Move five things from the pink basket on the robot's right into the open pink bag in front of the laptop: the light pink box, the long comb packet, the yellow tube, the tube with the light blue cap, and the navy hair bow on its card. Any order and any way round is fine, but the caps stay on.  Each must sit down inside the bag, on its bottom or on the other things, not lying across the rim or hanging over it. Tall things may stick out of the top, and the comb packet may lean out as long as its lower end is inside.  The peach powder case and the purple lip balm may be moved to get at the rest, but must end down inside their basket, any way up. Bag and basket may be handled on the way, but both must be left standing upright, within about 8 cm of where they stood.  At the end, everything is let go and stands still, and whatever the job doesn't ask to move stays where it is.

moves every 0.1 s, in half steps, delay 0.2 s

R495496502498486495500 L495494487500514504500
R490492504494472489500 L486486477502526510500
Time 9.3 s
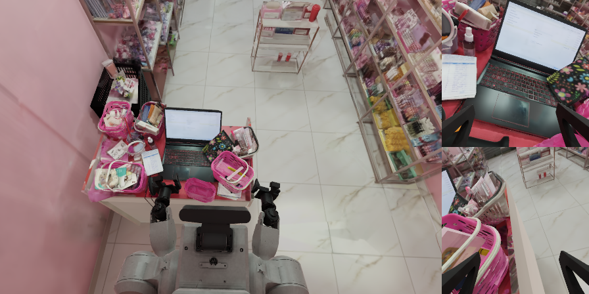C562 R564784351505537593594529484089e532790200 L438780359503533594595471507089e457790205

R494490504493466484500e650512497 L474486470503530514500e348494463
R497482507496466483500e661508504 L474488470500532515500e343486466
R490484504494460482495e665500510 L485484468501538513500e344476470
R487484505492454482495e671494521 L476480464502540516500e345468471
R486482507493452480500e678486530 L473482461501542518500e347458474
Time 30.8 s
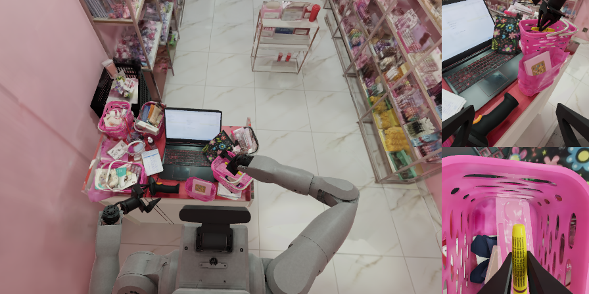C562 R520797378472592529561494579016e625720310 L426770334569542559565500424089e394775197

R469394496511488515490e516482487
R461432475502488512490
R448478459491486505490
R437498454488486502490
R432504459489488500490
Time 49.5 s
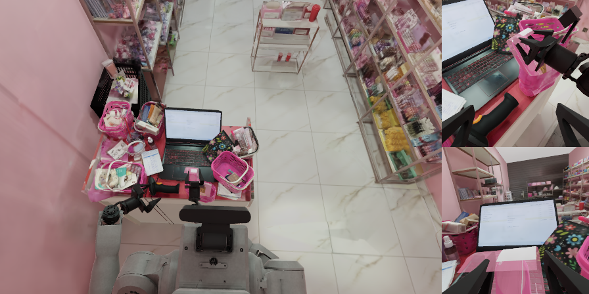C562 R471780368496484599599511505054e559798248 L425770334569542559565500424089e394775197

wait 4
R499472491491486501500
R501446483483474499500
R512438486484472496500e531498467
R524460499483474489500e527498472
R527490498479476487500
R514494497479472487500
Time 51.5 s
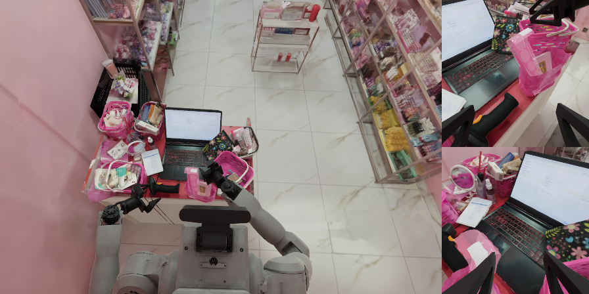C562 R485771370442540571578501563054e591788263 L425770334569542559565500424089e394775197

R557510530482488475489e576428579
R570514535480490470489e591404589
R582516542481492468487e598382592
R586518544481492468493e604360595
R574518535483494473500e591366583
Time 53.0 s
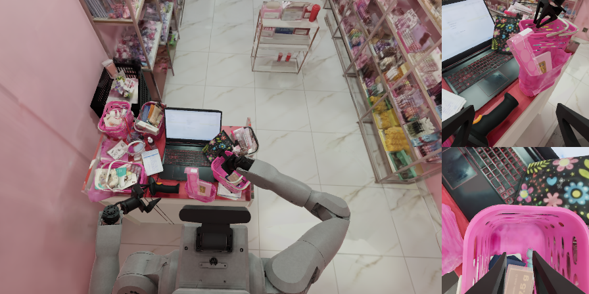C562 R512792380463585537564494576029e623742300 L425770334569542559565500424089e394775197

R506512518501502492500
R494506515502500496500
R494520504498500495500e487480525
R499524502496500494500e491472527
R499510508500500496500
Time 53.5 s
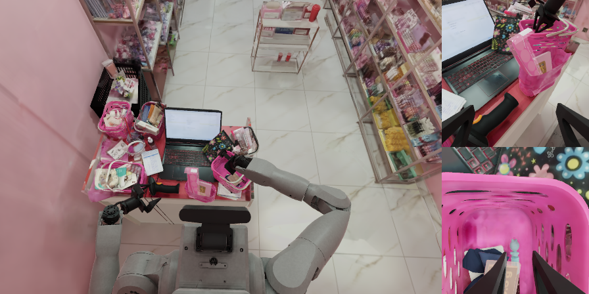C562 R519802383476590536566488574029e622735306 L425770334569542559565500424089e394775197

R496492520505502498500
R496504509e492482518
R497514501499500497500e492480518
R498510504498500495500
R495494513
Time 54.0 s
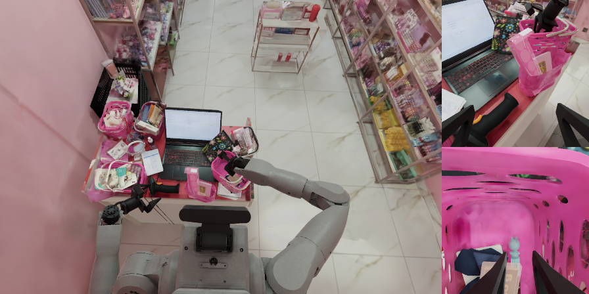C562 R521809381481592533566487574029e621732310 L425770334569542559565500424089e394775197

R492494508
R495498502
R496498500
R496498500
R496498500
R495498502
R497498501
hold
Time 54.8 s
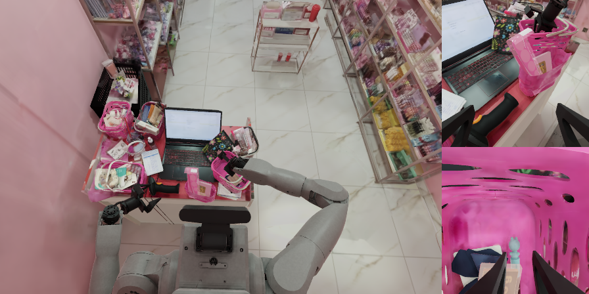C562 R520809383482592534566485574029e620731311 L425770334569542559565500424089e394775197

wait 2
R504524500499502497500
R510542498
R509544495500502496500
R506544490
R501538492
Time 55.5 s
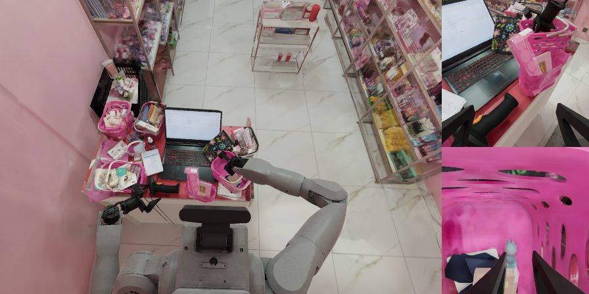C562 R521811384484592535567484573029e619732312 L425770334569542559565500424089e394775197

R501528498499500497500
R501522498
R497520497
R498520495
R500522496
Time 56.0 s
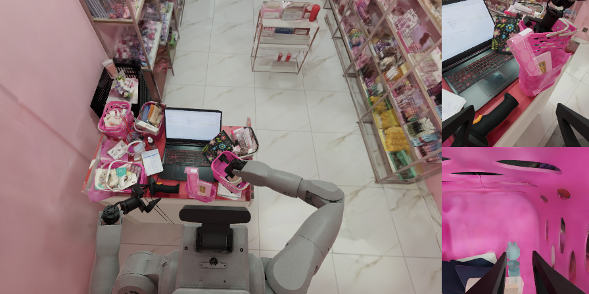C562 R522818384486593534567483573029e617734312 L425770334569542559565500424089e394775197

R500522496
R499520497
R498514495500500500481
R500512494500500500481
R500510494500500500491
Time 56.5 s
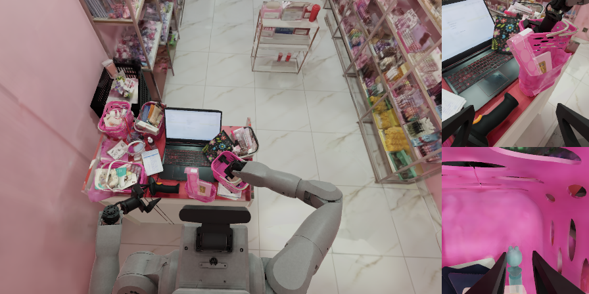C562 R522821384486593534567483573019e616735312 L425770334569542559565500424089e394775197

R500508494500500500494
R500508494498500499494
R500508494498500499494
R500508494500500500504
R500508496
R500506496
R502506496
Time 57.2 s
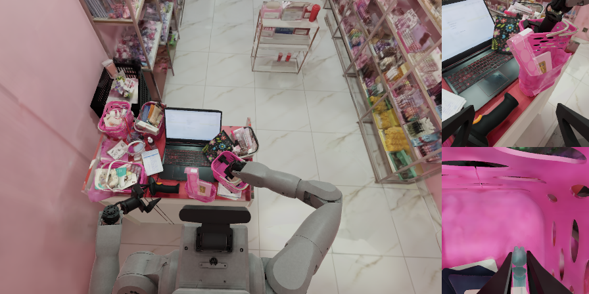C562 R522821384486593535567483572016e616736312 L425770334569542559565500424089e394775197

R502506496
R500506496
R500506496
R502506496
R491494507506496502500
R480482518515492506500
R472474521520488508500
R469466524522488509500
R466452525521488513500e507510488
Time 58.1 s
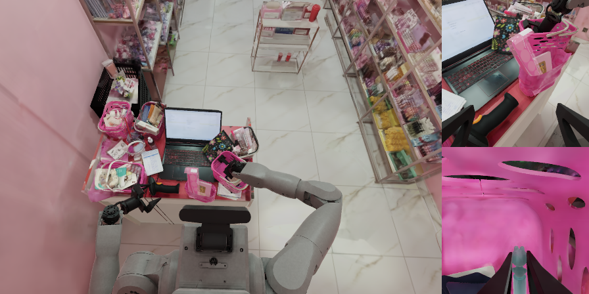C562 R520821386483590540565480573016e617736311 L425770334569542559565500424089e394775197

R468442526522488515500e512512481
R479428515517488522500
R493430495506486522500
R504428502501488518500
R504430512497488512500e523484486
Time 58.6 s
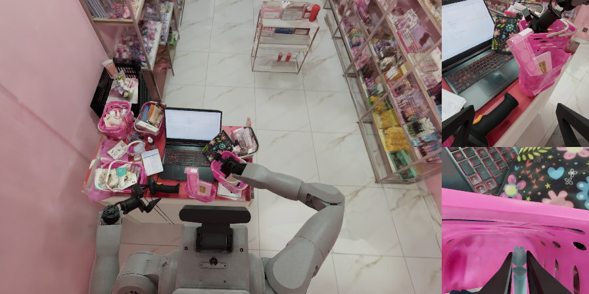C562 R510809387462579548558480579016e619736309 L425770334569542559565500424089e394775197

R500436511496488509500e515488491
R499450502494488510500
R496442483487478512500
R497412492488474514500
R494378504494476515500
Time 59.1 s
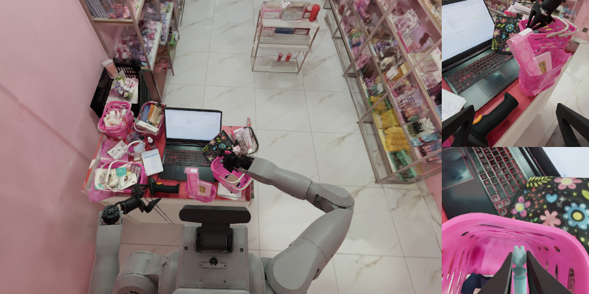C562 R509797386448577537549491587016e624731306 L425770334569542559565500424089e394775197

R490370504499478513500e516456504
R473406480497482507500e504474506
R461448462494486504500
R467480460493490501500
R458488461494492500500
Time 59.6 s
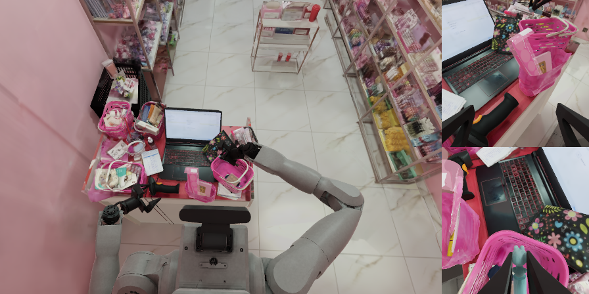C562 R505774382435573520532502595016e627722308 L425770334569542559565500424089e394775197

R450494458494492500500
R438496451493490501500
R457496467496494500500
R459502468496494500500
R453504461496494500500e478498521
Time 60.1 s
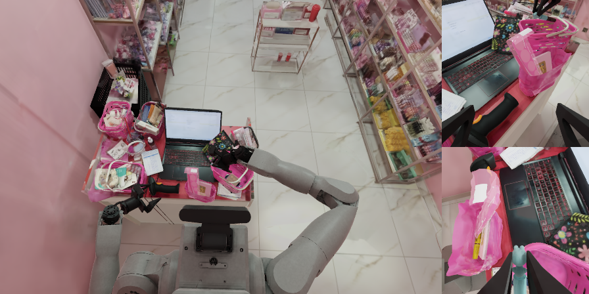C562 R493774370433574509524510597016e623723311 L425770334569542559565500424089e394775197

R446508452492492499500e474500526
R457498463496492500500
R458490472499494502500
R452502463496494500500
R450510458494494500500
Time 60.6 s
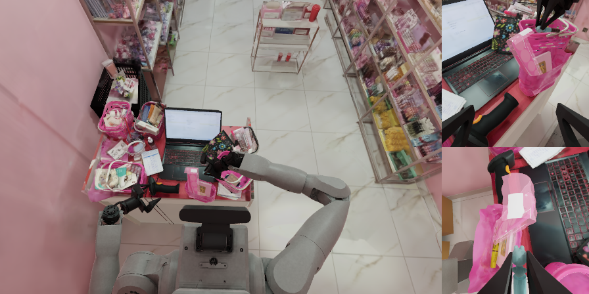C562 R485777362434575503520514597016e618726315 L425770334569542559565500424089e394775197

R455504462495494502500
R465502468496494500500
R473502476e482494518
R473502480498498499500e484492517
R475496481497496501500
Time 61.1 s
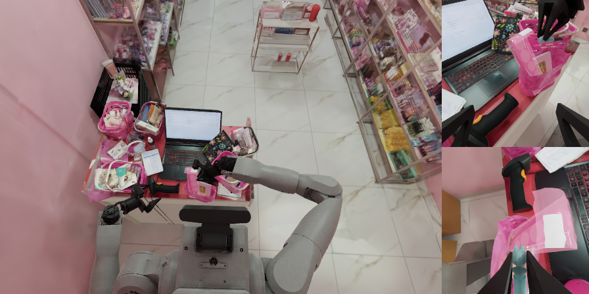C562 R475781353434575497517519597016e613729318 L425770334569542559565500424089e394775197

R478488491
R483492493500498500500
R486494492
R484494491500498500500
R487496490
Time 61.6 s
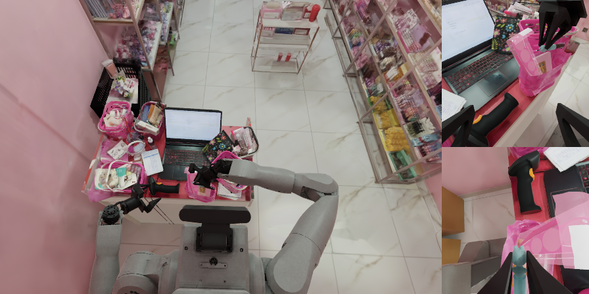C562 R471782349434575494515521597016e610729320 L425770334569542559565500424089e394775197

R487498490499498502500
R492496494e494490508
R496494498e496486509
R498490504
R496486509
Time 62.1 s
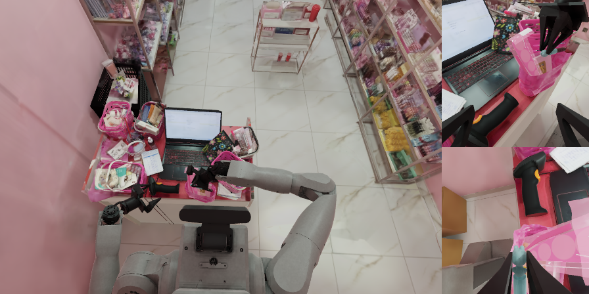C562 R469783346434574492513522597016e608730321 L425770334569542559565500424089e394775197

R496488505
R496488505
R498492504
R499494502
hold
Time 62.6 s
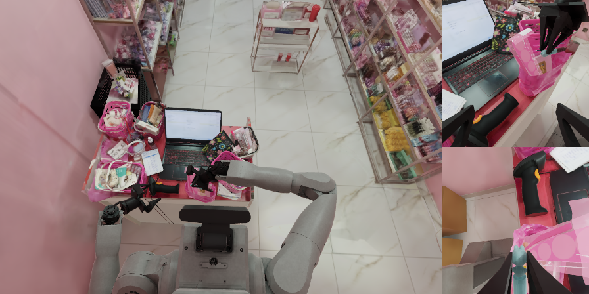C562 R469782347434574493513522597016e608729322 L425770334569542559565500424089e394775197

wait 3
R498530499501500503500
R497558497505500504500
R499562493505500504500
R503560488501502503500e501552472
R500548496e499554471
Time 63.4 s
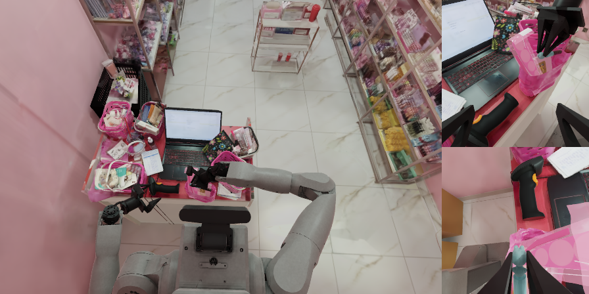C562 R468787347431573495512519597016e608731321 L425770334569542559565500424089e394775197

R502546496501502503500
R504546491
R502524496
R503518499e501528483
R499516502e499530482
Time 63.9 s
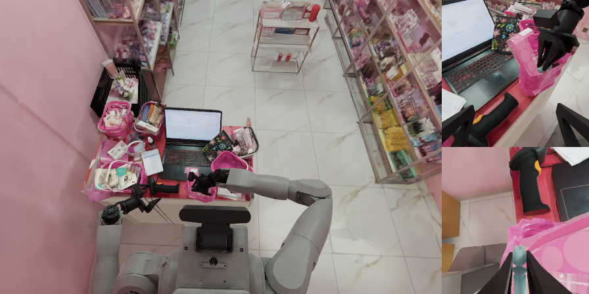C562 R468797345430572496513518597016e608740316 L425770334569542559565500424089e394775197

R500528494
R503534486
R502522496
R500518500
R500514500e498518488
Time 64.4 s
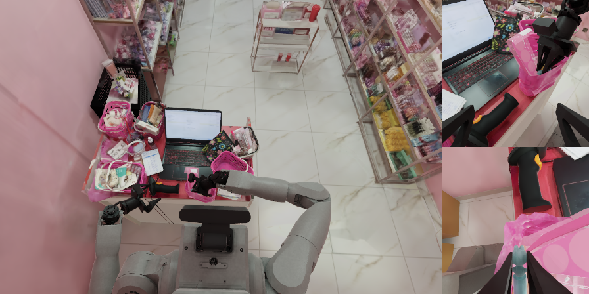C562 R468801345430571496513518597016e607744314 L425770334569542559565500424089e394775197

R500510500502500501514e500516489
R502510494500500500509
R504510495498500499505
R503506499
R503506499
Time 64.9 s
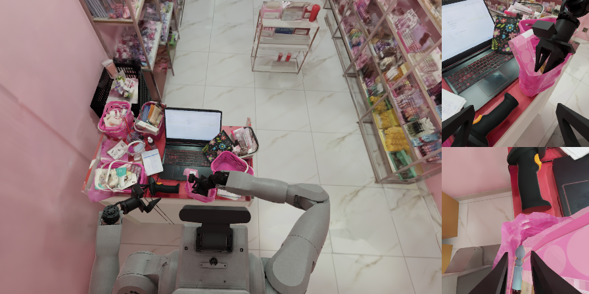C562 R467802345430571497513517598025e607746313 L425770334569542559565500424089e394775197

R503504499
hold
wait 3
R507454503
R515410506
R529396519502504496500
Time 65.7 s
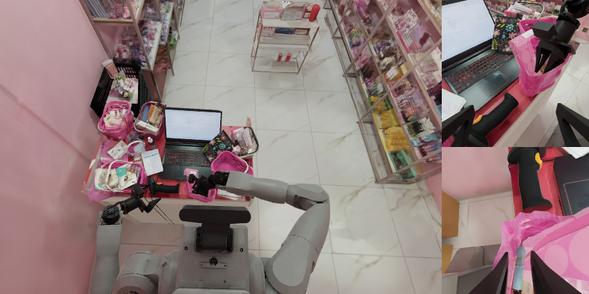C562 R468802345430571497513518598025e608745313 L425770334569542559565500424089e394775197

R541410532505510493500
R557454534503518488512
R565484536501524487512
R555500525498520488507e531462493
R553498524498520490510e531454498
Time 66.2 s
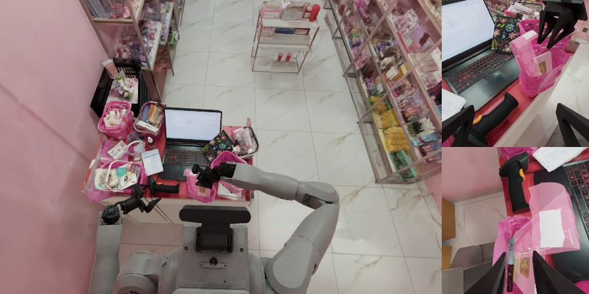C562 R476783352433575504523515596033e614737313 L425770334569542559565500424089e394775197

R560484538501524487510
R552474543506520490505
R555490534502520490510e526462495
R559498529498524488509e525456497
R552488530501520487505
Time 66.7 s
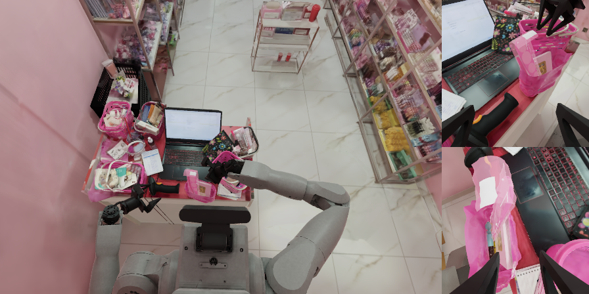C562 R491783360444581516544513589049e621730310 L425770334569542559565500424089e394775197

R553476544505520489510
R558486537500522489510
R553492528500520489506e518462499
R555502529501522487510e515460500
R561496540503528486510
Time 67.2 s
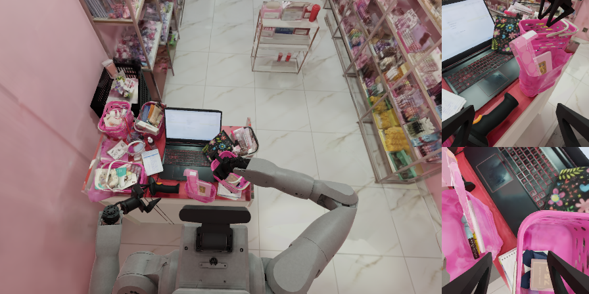C562 R503781367455586526560507580063e625725309 L425770334569542559565500424089e394775197

R541486536506520492505
R537516522497510492500
R538540513489508489500e498490506
R537558511488506487500e492496510
R523554507489502489500
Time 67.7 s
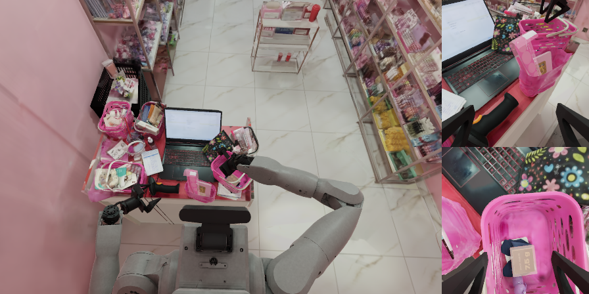C562 R515784374468589532572501569072e627721309 L425770334569542559565500424089e394775197

R508540506494500493500
R506540500494498493500
R505540493493498495500
R502532494493500495500
R501522498
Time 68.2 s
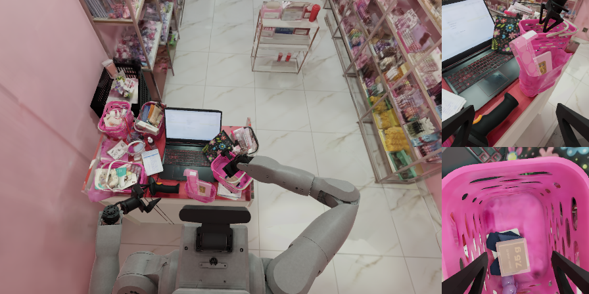C562 R520797376476594525574500568072e625722310 L425770334569542559565500424089e394775197

R501516498496498498500
R503516497
R505516498497500497500
R501516498
R499516497497500497500
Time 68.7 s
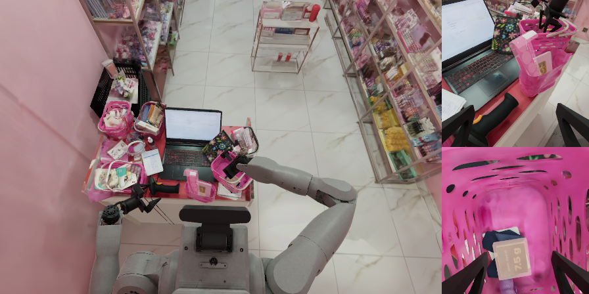C562 R521801376478595523573501568072e624723311 L425770334569542559565500424089e394775197

R499512497
R499506497
hold
hold
hold
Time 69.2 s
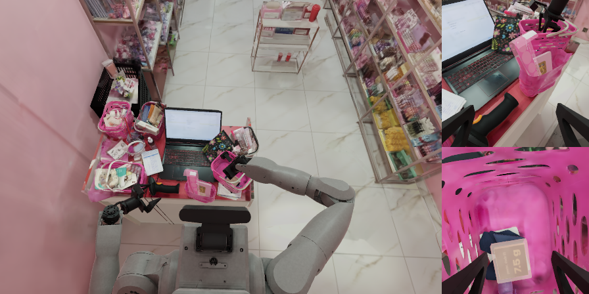C562 R521803376479595522574501568072e623724311 L425770334569542559565500424089e394775197

R501518487491492501500
R501536477481486503500
R505544478478484500500
R505536487483486499500
R501516498489488500500
R499506508
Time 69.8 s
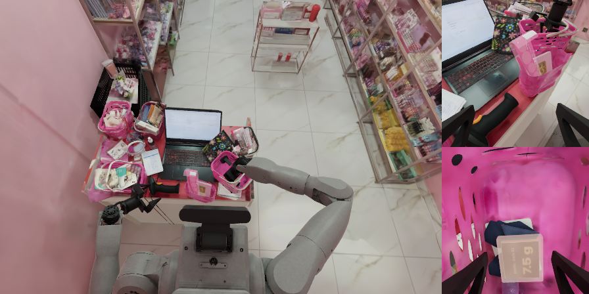C562 R522812369477597506567512573072e622724313 L425770334569542559565500424089e394775197

R501508509
R502514501501498498500
R502514496
R499514497
R498512499
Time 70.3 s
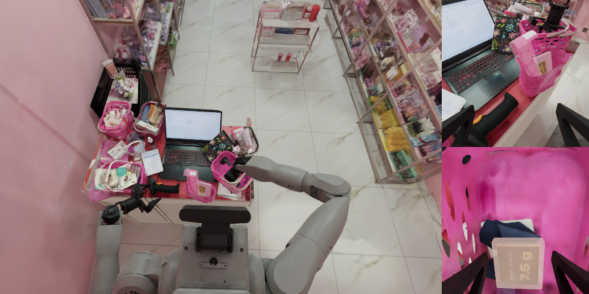C562 R522816369478597502564513576072e620722315 L425770334569542559565500424089e394775197

R501516498498500499500
R502516496
R501512498e498516495
R500504500500498500482e500514494
R501504498500498500482
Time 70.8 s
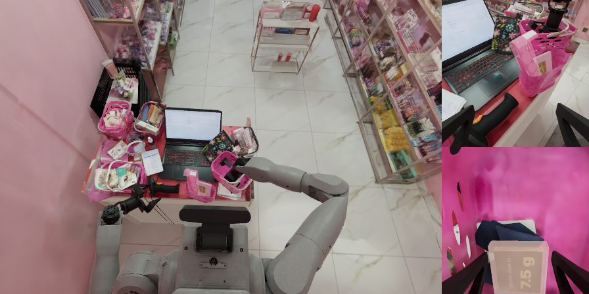C562 R522819369478598501564514576072e619724316 L425770334569542559565500424089e394775197

R503502499500500500492
R502500501500500500493
R504498502500500500493
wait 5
R492486508505500504490
R484474517510500508490
R477474536522502509490
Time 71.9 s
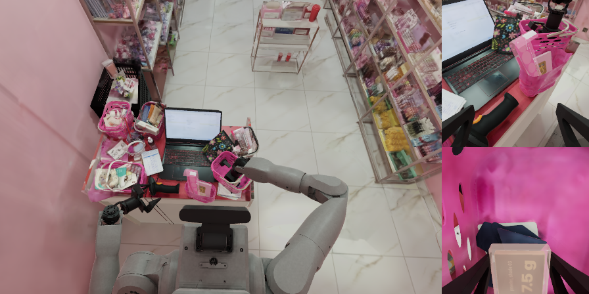C562 R522819369477597501563514576062e619725315 L425770334569542559565500424089e394775197

R468474552533504509490e501532483
R465486548531506508490e497546481
R469510528524506510490
R484524502511502505490
R482516506506500507490
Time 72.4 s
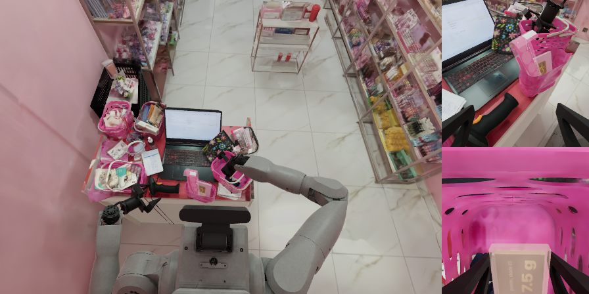C562 R516812381470593524565501576062e619729313 L425770334569542559565500424089e394775197

R477506519508500508490
R476506521510500508490e489530495
R485506511505500504490e493530491
R487514499502500505490
R487516499
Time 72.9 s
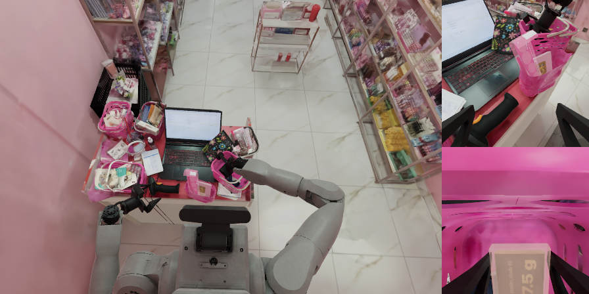C562 R512815384466589531565499576062e617734312 L425770334569542559565500424089e394775197

R485512505504500506490
R482514506504500506490
R486514503504500506490
R489512500e493522491
R492504499501500503514e497518492
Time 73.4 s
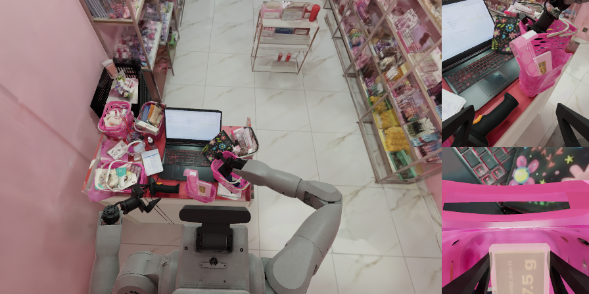C562 R510817386463587533566499576062e616737311 L425770334569542559565500424089e394775197

R494502498499500502510
R496502500500500500507
R497498503
R497498503
hold
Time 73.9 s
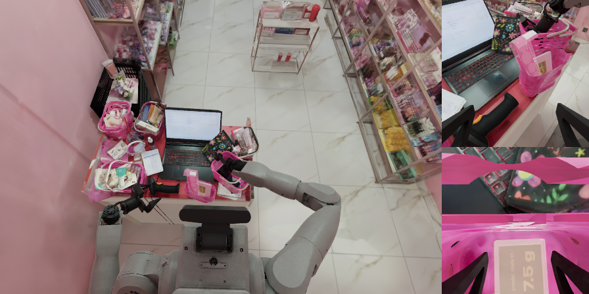C562 R509819385462586533565500576071e616739310 L425770334569542559565500424089e394775197

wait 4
R510472491
R521446481
R529442471489502495500
R544456473479506487500
R533474479481506488500
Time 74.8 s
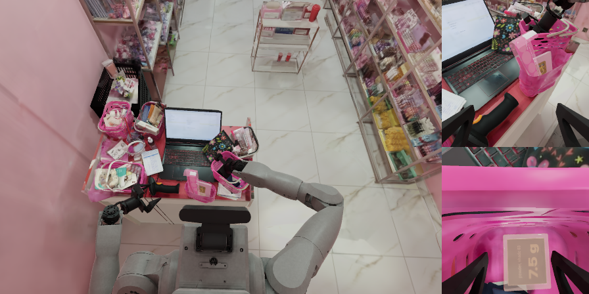C562 R510813382462587531565501576071e618738309 L425770334569542559565500424089e394775197

R516482483486502492500
R510490487489502495500e503468514
R509492489491502496500e504464517
R510482498495502496500
R506478500495502496500
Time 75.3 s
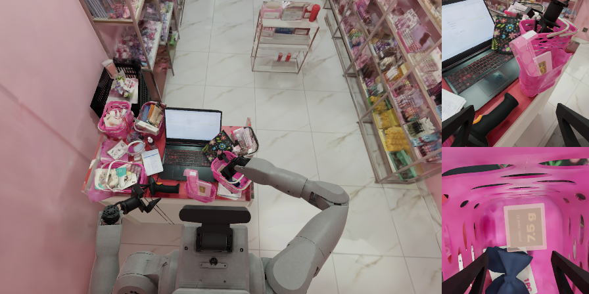C562 R516809376471594519568507573071e620732310 L425770334569542559565500424089e394775197

R506490490493502497500
R505496493e501482507
R502500494e501482507
R500494500
R498490506
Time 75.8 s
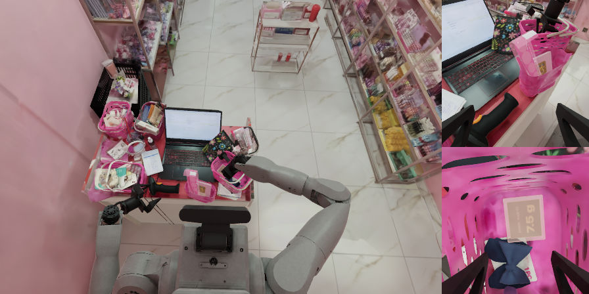C562 R518808375474595515570507571071e621728312 L425770334569542559565500424089e394775197

R497494501
hold
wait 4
R503520488490496498500
R505540476481494499500
R510552476477494497500
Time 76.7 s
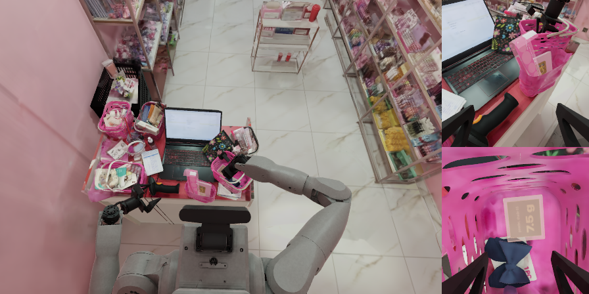C562 R518807375473595514569509572071e621727312 L425770334569542559565500424089e394775197

R508544482482492497500
R504522495488494497500
R500514504
R502518505
R503522497
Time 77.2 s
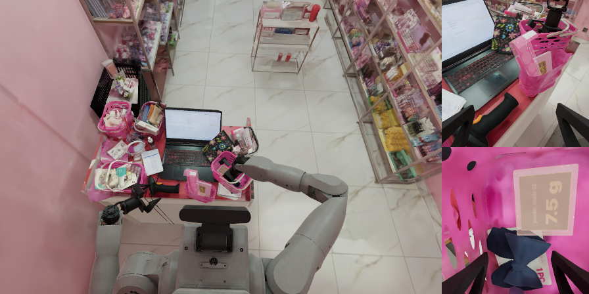C562 R519817369474597498566519573071e618725316 L425770334569542559565500424089e394775197

R505524493
R503524493e497526492
R502522496e498528490
R504524491499500497500
R506520492
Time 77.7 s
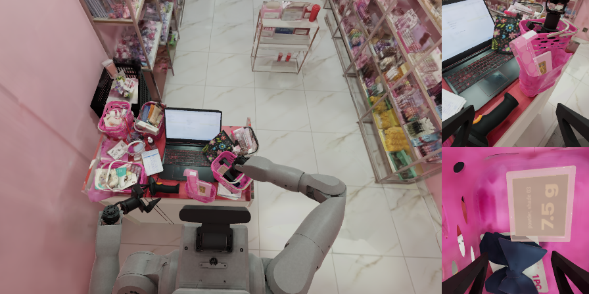C562 R519819370474596499566519573071e617726316 L425770334569542559565500424089e394775197

R505514498504502491491
R506512502512502486491
R499510493506500492482
R494506489498498499486
R496504494497500501491
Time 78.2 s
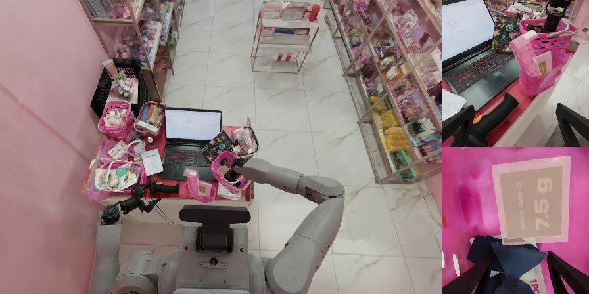C562 R521823371481598504568510573060e617729315 L425770334569542559565500424089e394775197

R499502497500500500492
R499504497500500500492
R502504496
R502504496
R499504497
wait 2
R502486510507502503490
R506472522516506504490
R505458526520506508490
R505450530522504509490e530504469
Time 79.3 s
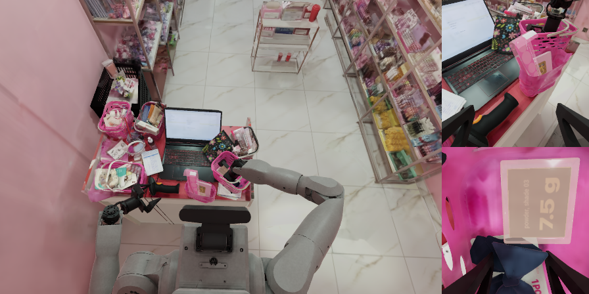C562 R520822370479598506568510573057e617729314 L425770334569542559565500424089e394775197

R499442528527504513490e532506464
R495440524530504517490
R495434511525502517490
R494418515524500516490
R491396518523500518490e533490468
